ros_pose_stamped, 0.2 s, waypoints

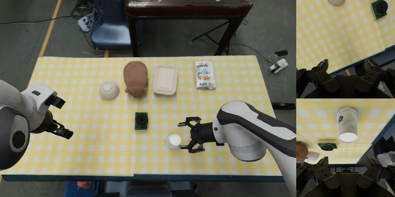R 352 -178 151, 3 78 -63, -100 4 1, 85. L 365 269 310, 1 0 -100, -47 -88 -1, 85. Camera 234 -42 864, 39 0 -92, -3 -100 -1
right_pose: {position: {x: 0.3518, y: -0.1784, z: 0.1510}, orientation: {x: -0.623, y: 0.653, z: 0.301, w: 0.309}}
right_gripper: {position: 0.0850}
left_pose: {position: {x: 0.3653, y: 0.2691, z: 0.3104}, orientation: {x: -0.971, y: 0.240, z: -0.003, w: 0.003}}
left_gripper: {position: 0.0850}

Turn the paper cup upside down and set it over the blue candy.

right_pose: {position: {x: 0.3454, y: -0.1775, z: 0.1737}, orientation: {x: -0.619, y: 0.651, z: 0.301, w: 0.320}}
left_pose: {position: {x: 0.3651, y: 0.2690, z: 0.3104}, orientation: {x: -0.971, y: 0.240, z: -0.002, w: 0.002}}
left_gripper: {position: 0.0849}
